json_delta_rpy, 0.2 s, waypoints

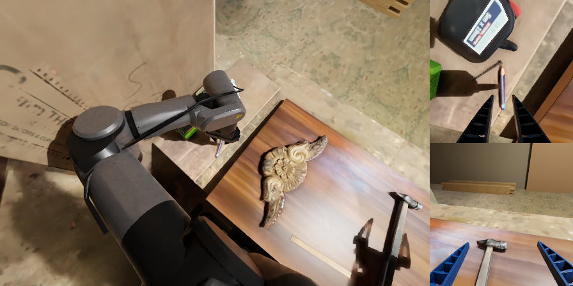R 432 -322 168, 92 24 -30, 25 -97 0, 101. L 265 374 56, -3 -2 -100, 38 -92 1, 28. Camera 86 258 726, 23 18 -96, 64 -77 0

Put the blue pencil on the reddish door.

{"left": {"position": {"x": -3.9, "y": 4.1, "z": -2.1}, "rotation": {"roll": 0.5, "pitch": 0.9, "yaw": 0.5}}}
